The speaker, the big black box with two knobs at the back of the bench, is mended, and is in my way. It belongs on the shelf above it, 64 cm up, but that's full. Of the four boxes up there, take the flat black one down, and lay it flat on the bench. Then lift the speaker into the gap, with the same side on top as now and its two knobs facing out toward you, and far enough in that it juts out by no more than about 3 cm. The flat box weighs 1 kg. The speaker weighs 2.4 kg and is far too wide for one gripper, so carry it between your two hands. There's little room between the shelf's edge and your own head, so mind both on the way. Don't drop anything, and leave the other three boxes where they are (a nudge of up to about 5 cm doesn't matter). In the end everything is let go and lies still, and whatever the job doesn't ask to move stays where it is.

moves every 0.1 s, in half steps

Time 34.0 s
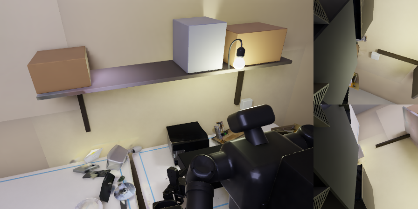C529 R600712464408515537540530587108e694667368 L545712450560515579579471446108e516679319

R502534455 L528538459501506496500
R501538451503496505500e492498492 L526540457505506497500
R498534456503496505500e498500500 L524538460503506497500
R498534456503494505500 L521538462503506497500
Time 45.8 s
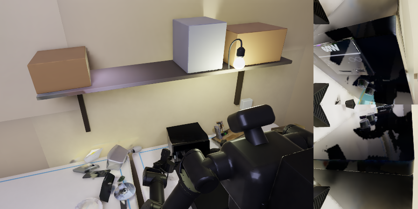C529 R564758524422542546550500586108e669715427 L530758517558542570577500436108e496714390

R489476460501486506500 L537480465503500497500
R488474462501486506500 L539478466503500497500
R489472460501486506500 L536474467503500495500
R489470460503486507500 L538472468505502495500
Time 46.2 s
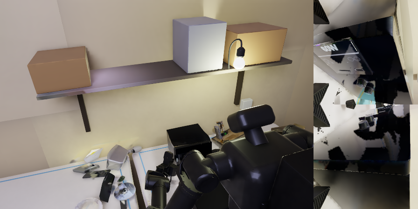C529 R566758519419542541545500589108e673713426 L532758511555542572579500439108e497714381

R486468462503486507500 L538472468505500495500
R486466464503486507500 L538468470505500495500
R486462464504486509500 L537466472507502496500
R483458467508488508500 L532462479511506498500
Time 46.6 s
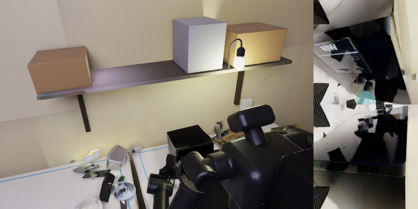C529 R568756515417542537540499591108e677712424 L535756505553542574581500442108e497714374

R482456471511490507500 L528458484512508501500
R480456471511490507500 L525458489514508503500
R480458473511490505500 L525458491514508503500
R478464479514494503500 L524464495513506505500
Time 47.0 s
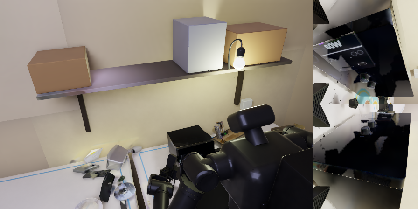C529 R569752514417540538539492592108e680710423 L535753503552540575580507441108e496713371

R475468482514496503500 L522468501515504508500
R473472483512496503500 L520472503513504507500
R473474483512496501500 L520474503513502507500
R473472483512496501500 L520474503512502509500
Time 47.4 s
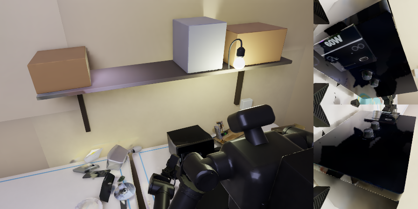C529 R569751515419540543540483590108e680710423 L534751504548540579580517443108e496712370

R473474483512494501500 L520476501510504509500
R473474483512494501500 L520476503511504507500
R473474483512496501500 L520476503511504507500
R473472483512496501500 L520476503510504509500
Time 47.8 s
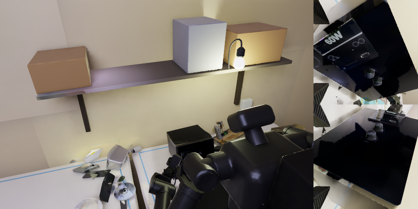C529 R569751516422540548540474588108e681710423 L533751505543540581580525445108e496712369

R473474483511496498500 L520476503510502509500
R473474483509496498500 L520476501508502508500
R473474483509496498500 L520476501506502510500
R473470485509496496500 L518474500504502509500
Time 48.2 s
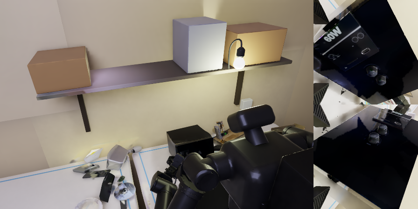C529 R569750516426542552540467585108e680710423 L532750506537542583579533448108e496711369

R473468485507498496500 L520472501502502509500
R470466487505498495500 L518470502502502509500
R470464489505498495500 L518470502504502509500
R468464488507500497500 L516470504504500509500
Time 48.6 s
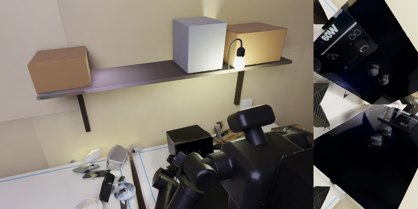C529 R570749517432547556540461583108e679711424 L530748506531546583577539450108e495711369

R464466487509502498500 L514474503504498509500
R460472487509506498500 L509478504504498509500
R457474484509508498500 L508482502504496509500
R455476481507506497500 L505484503506496510500
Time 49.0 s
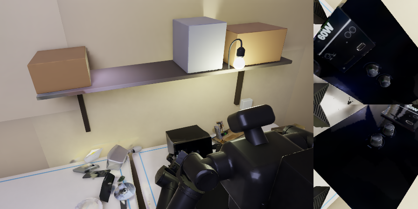C529 R568749518441549564544453577108e674714423 L527748507521548585576546455108e495711368

R457476484507506497500 L506484501506496510500
R458474486509508498500 L508486502504496509500
R456476486509508496500 L508486502502496509500
R456476486507506496500 L508486502504496509500
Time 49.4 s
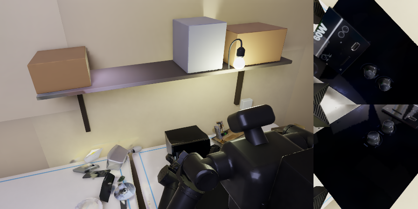C529 R566749517452551572547446570108e666716423 L523748507510550586575553460108e495711368

R458476488507506496500 L507482504506496510500
R461476491507506497500 L512484503504498509500
R461478491507504497500 L514482503503498507500
R463474493508502502500 L517476506506502501500
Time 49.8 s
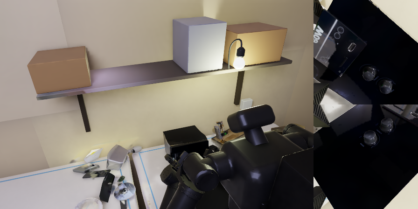C529 R564749517461551577549441564108e658718424 L519749507501551586572559464108e496712369

R463470493509498506500 L519472508510506500500
R463468493508496508500e495500511 L519470508511508498500
R463468493508496508500e497500514 L517472508511508498500
R464466494508496508500 L517474508511508498500
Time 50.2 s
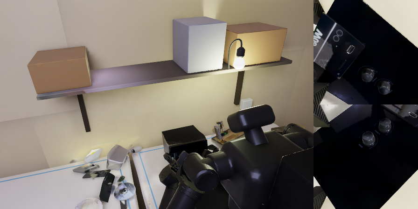C529 R563747517463548579551439561108e657718425 L517746508501547588571561466108e495711368

R466468494508496508500 L517474506511508498500
R465470492508496508500 L515474506511506498500
R465468492510496509500 L511476505510506500500
R465470490508496508500e497500512 L509478504508506500500
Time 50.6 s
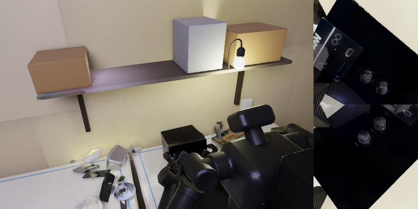C529 R561745518463543582553436557108e656719424 L517744508502543590571563468108e494710367

R468474488507496506500e497500514 L509478504508506500500
R469474491507496506500 L507476506510506500500
R469474491509496506500 L507474506510504500500
R470476489509496506500 L505474505510504500500
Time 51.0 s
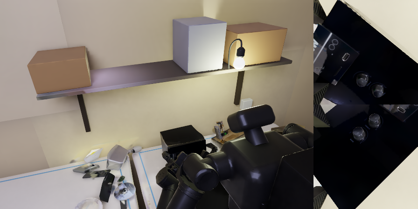C529 R560742518464539585553434553108e655719426 L515742509503539592570565470108e494709366

R472478489507496506500 L505476503510504500500
R474478490505496505500e497500512 L503476503510504500500
R476478490505498505500e499498514 L501474504510504500500
R485480494505496505500 L499474506508504500500
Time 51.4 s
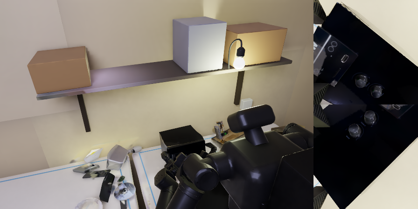C529 R558740518464535586555433550108e655719427 L514742508504537593570566471108e493709365

R493488494 L494476507506502501500
R497492495 L499478506506502501500
R502498499500500500500 L494478507506500501500
R510500500 L488480506
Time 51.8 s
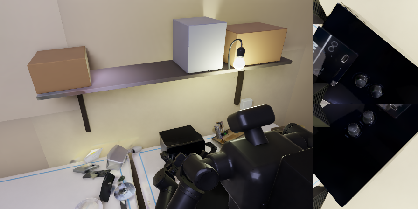C529 R558739518462534586555433550108e656718427 L513741509504536593570566471108e493708364

R508500500 L488480506
R504502499e508498510 L493484504
Re506498512 L499484506
L499484506
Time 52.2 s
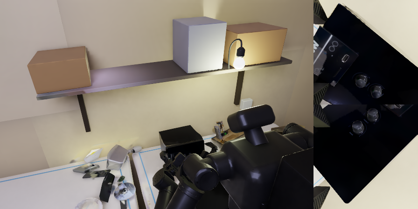C529 R559739518463534586555433550108e657718429 L512741508504536593570566472108e493708364

L499482506
L499482506
L499484504
L499486504
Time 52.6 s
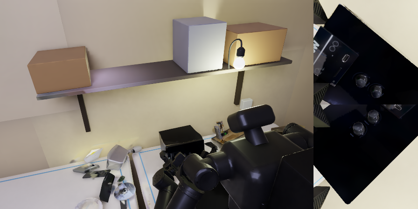C529 R559739518463534586555433550108e657718429 L512740509504535594570566472108e492708364

L499490504
L501496502
L502496500
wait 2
R507506496499500498500
R514512491497500493500 L500498500
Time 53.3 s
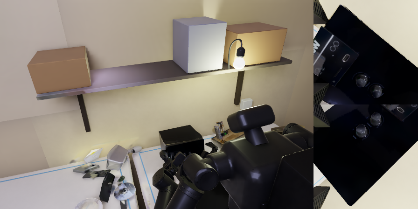C529 R560739518463535586554433551108e658718429 L512739509504535594569567473108e492708364

R512524491494500490500
R508530492492500490500
R506534493491500488500
R505536495489498485500
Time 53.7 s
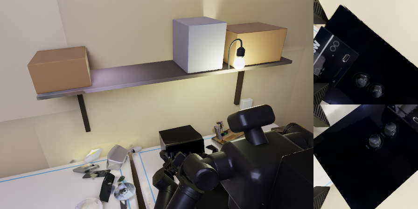C529 R562746516466544583548432555108e657718430 L512739509504534594569567473108e492708364

R503532497491498488500
R504526501492500490500
R499520506493500494500
R492508515
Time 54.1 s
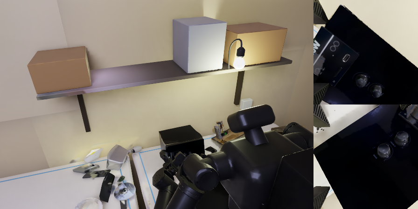C529 R563751516469550581543432559108e656718433 L512739509504534594569567473108e492708364

R494504517
R495500519 L500502500
R494500519502500500500
R494500519
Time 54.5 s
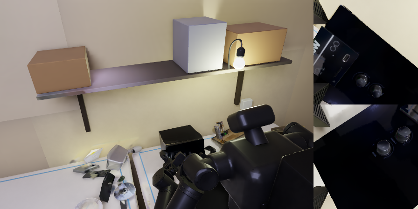C529 R562752519469550581543432559108e654717434 L512739509504534594569567473108e492708364

R495500519
R495500519501500502500
R494500519
R496502518e497496520
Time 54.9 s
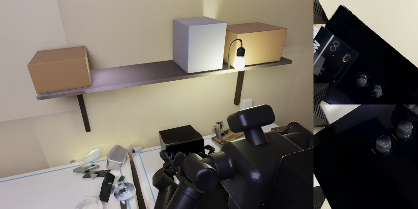C529 R561752522468549581544432559108e654717436 L512739509504534594569567473108e492708364

R496494516502502500500e497496520 L498502500
R501488515
R499486506 L496502499
R499480506504500501500 L494502499
